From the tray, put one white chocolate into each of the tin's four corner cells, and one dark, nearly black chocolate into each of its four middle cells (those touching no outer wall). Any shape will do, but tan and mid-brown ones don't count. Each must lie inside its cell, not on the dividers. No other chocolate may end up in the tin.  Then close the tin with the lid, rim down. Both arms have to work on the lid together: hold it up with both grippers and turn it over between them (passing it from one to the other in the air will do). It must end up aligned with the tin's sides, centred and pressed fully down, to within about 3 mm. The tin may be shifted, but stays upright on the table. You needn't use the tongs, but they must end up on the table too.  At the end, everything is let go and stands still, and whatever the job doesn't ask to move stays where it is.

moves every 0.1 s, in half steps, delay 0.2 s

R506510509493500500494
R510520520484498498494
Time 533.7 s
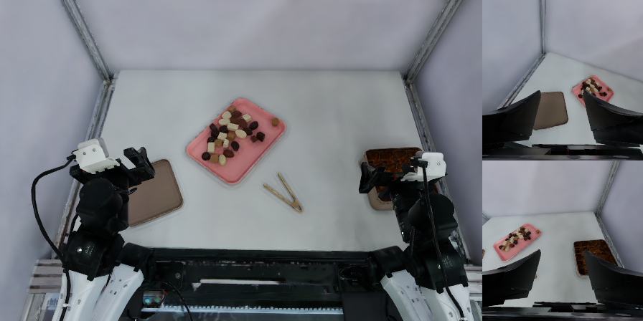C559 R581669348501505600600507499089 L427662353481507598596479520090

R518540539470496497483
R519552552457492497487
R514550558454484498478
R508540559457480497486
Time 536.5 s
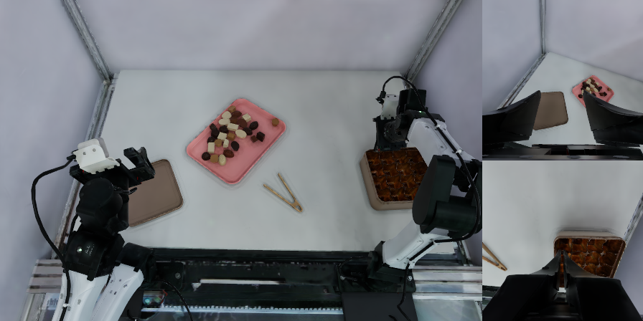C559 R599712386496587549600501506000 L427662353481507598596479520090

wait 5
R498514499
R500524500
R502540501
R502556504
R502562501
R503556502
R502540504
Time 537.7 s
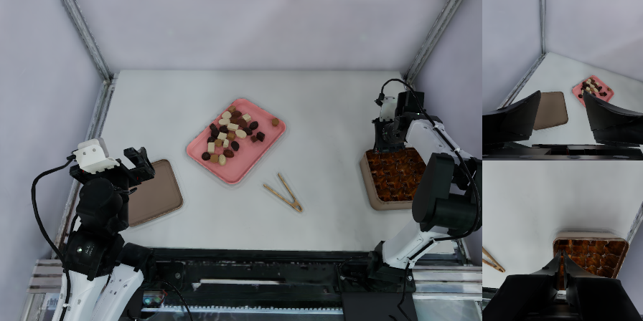C559 R599716386496588548600501506000 L427662353481507598596479520090

R504530505
R502522504
R502520501
R500518507
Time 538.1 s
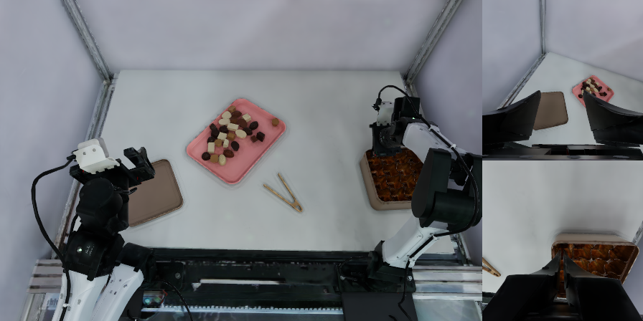C559 R599720386496588548600501506000 L427662353481507598596479520090

R498518513
R493518525
R492512537
R488500566508500499500
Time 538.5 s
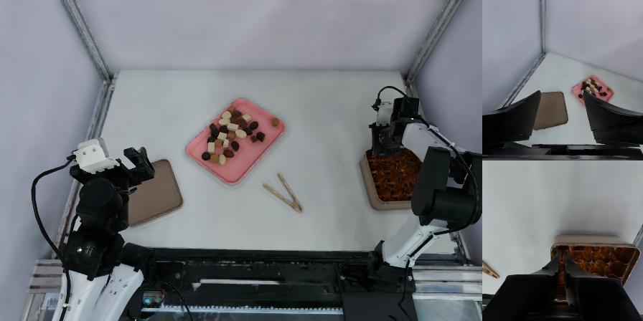C559 R599722386496588547600502506000 L427662353481507598596479520090

R479496584513500500500
R472498599514502501500
R472500604516502502500
R473500605518504503500
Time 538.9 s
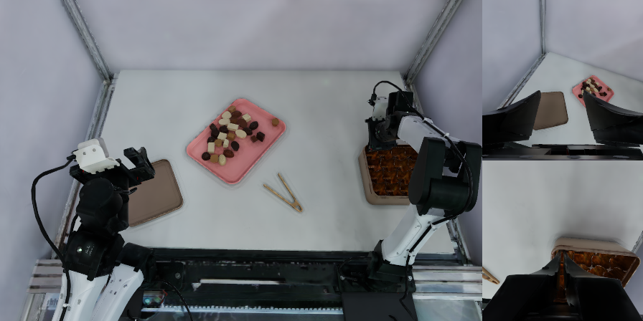C559 R598723394496588548600501507000 L427662353481507598596479520090

R475498606519504502500
R475496606519506502500
R474496608519504502500
R472496607518504503500
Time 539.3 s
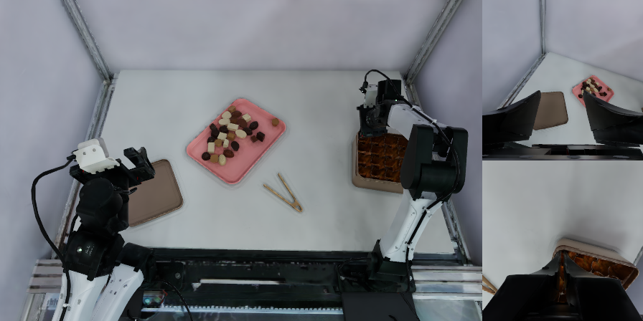C559 R595724408495585552600501508000 L427662353481507598596479520090

R472496607518504503500
R472496604518504503500
R471498601516504502500
R470500600515504504500
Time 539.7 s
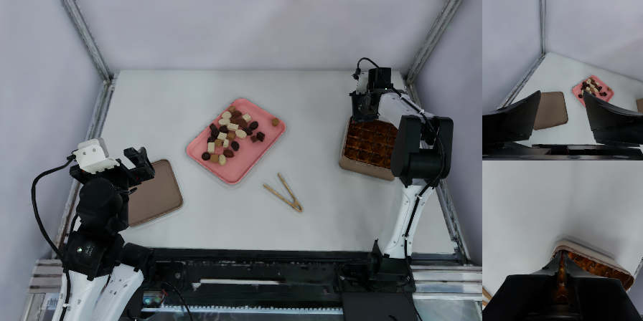C559 R591724424495582557600500508000 L427662353481507598596479520090

R471500598515504504500
R471502591512504504500
R472506584510504503500
R475506569508504503500
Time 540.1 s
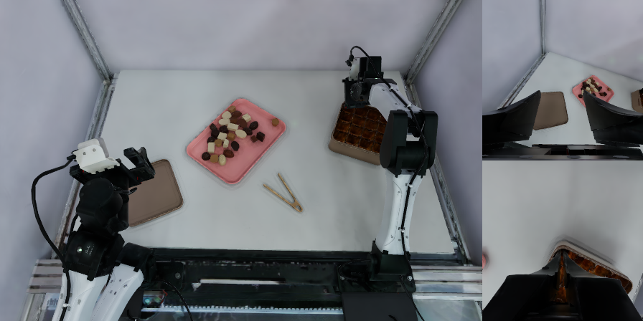C559 R588723440495577564600500508000 L427662353481507598596479520090

R476508555505504504500
R483510530
R488508513
R492508501
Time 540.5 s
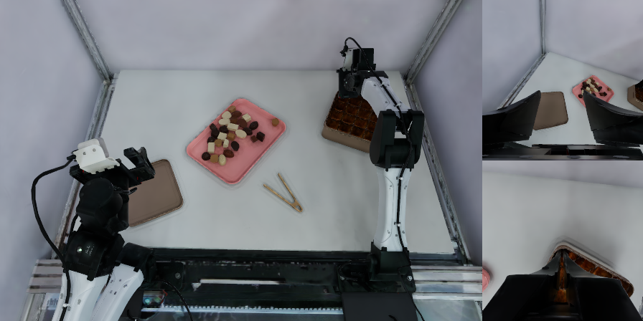C559 R585723451495573568600500508000 L427662353481507598596479520090

R493506500
R493504502
R493504502
R493504502
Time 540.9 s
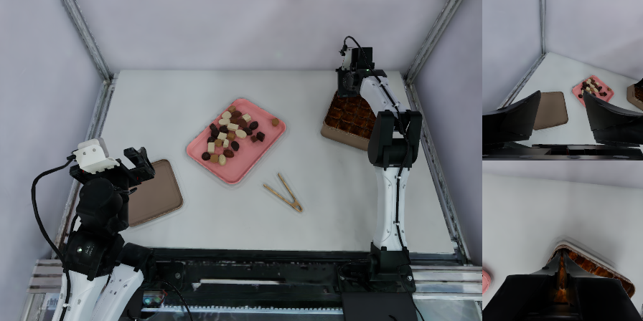C559 R585724452495574567600500507000 L427662353481507598596479520090

R493504502
R496504502
R498504503
R498502503
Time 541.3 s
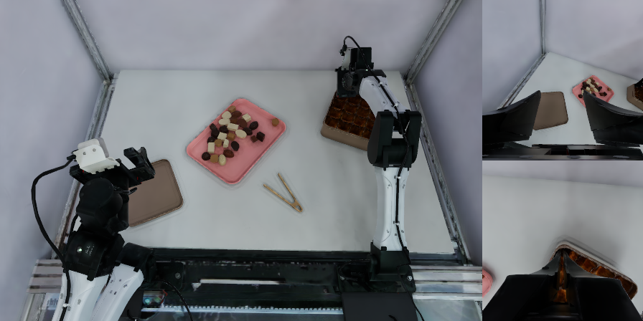C559 R584724452495574567600501506000 L427662353481507598596479520090

hold
R499498504
R499494504
R499494504
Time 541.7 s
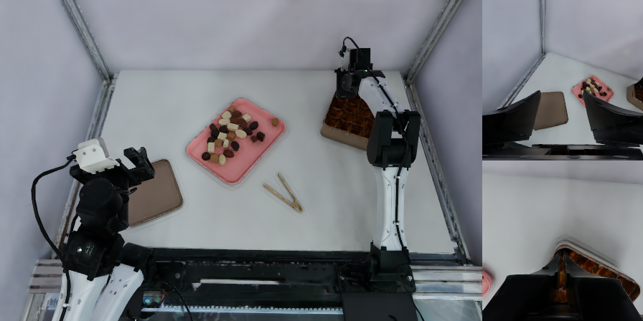C559 R584725452495574567600501506000 L427662353481507598596479520090

R499494504
R499494504
R500496503
R500496503
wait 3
R502496494
R504494485
R504472488504500498500
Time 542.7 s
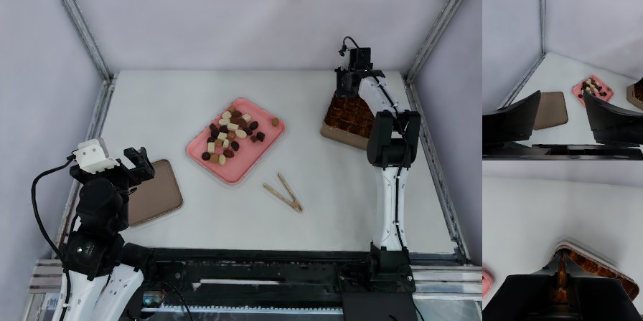C559 R584724452495574568600501506000 L427662353481507598596479520090

R504448488507500498500
R504402495516500499500
R503368500523500500500
R490352493523496500514
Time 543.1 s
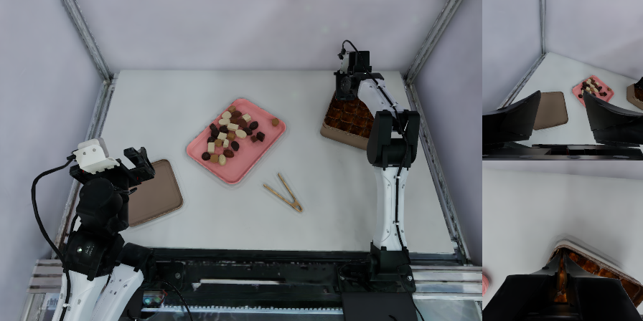C559 R584727451495574567600501506000 L427662353481507598596479520090

R478354486523492500506
R435394456511480498509
R394438428500468497500
R362468408491458496514
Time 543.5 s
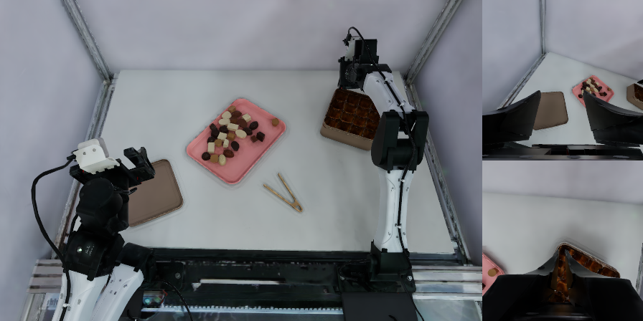C559 R583710452495567574600500506007 L427662353481507598596479520090

R348478403488454496510
R354478402489454494516
R366476399488456493510
R374478395488458493516
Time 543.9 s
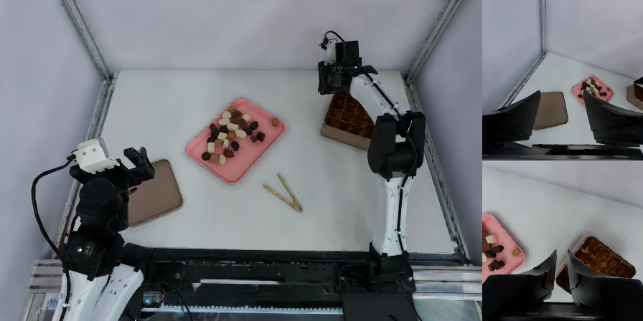C559 R562706442483569570597499525019 L427662353481507598596479520090

R375480393485458494510
R375486387483456492516
R375488387480456493510
R377490384480456493507
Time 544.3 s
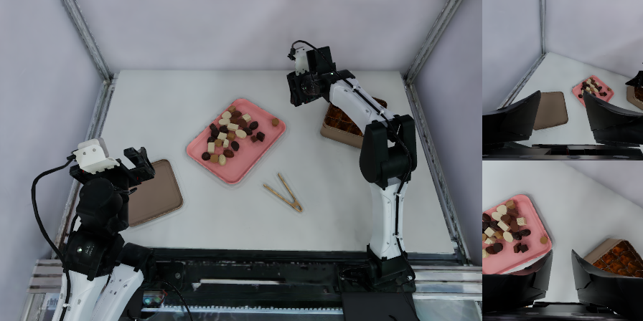C559 R539705430470572562589498545037 L427662353481507598596479520090

R379486385482458491500
R387478397485460494500
R394476408488462493500
R422488424486470492515
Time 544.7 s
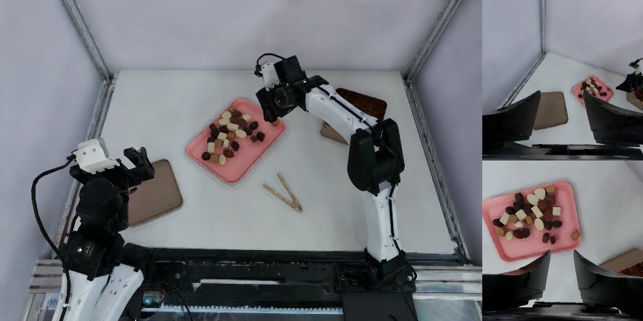C559 R517706415461578549577499564045 L427662353481507598596479520090

R448508436484476491515
R482524454483486490511
R505530466483492490500
R515522476486496492500
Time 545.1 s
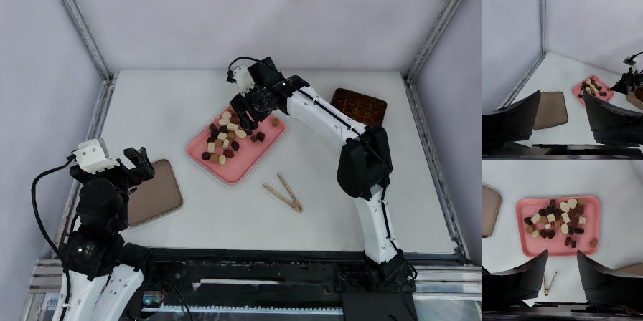C559 R501700406453578542566499575059 L427662353481507598596479520090

R515514484489496494500
R514510485491498496500
R512508487492498497500
R510510487492498497500
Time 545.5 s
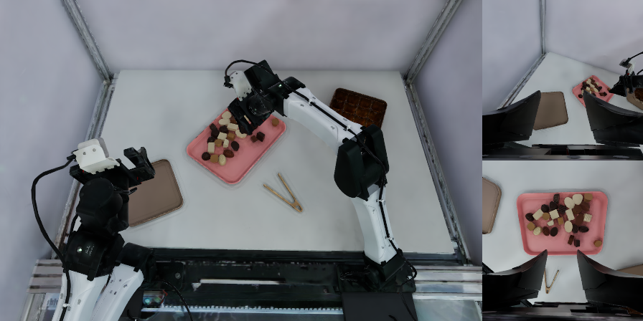C559 R500702404455580539565500576059 L427662353481507598596479520090

R509506492495498496500
R506504495
R506502499
hold
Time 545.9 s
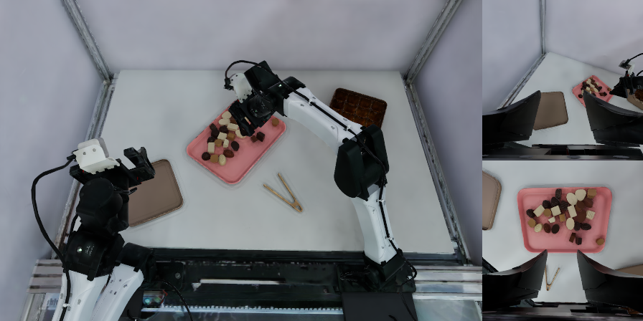C559 R501703402455582536564501577059 L427662353481507598596479520090

R502500504
R502498504
R502498504
R500500503
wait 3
R517520523496500495485
